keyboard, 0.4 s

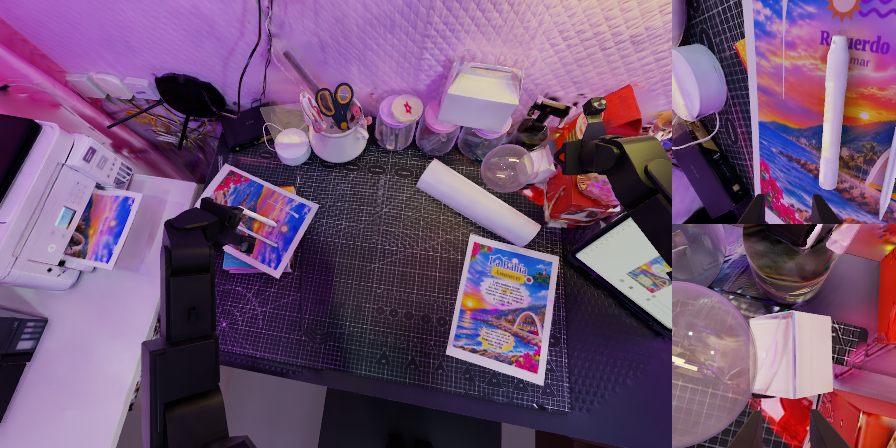R 445 674 371, -4 87 49, 100 0 9, 20. L -275 683 259, 28 78 56, -36 63 -69, 20. Camera 828, -7 94 32, 100 8 0

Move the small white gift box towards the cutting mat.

L> d5 r11 w1 i5 l2
